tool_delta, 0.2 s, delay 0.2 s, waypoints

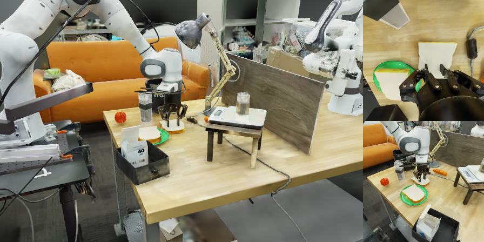R -40 552 1318, 0 100 0, 96 0 29, 44. Camera 576, 0 38 93, 100 0 0

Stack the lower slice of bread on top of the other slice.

R507504503500500499499
